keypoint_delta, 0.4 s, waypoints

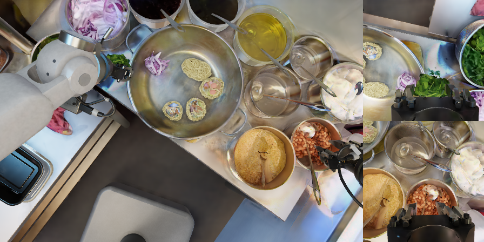R 437 766 11, 0 95 30, 93 -11 34, 38. L -100 798 217, 16 95 27, -92 4 40, 60. Camera 949, 8 99 9, 100 -8 0

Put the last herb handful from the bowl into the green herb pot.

R500500500496500498504499501 L335507525498500495490503498
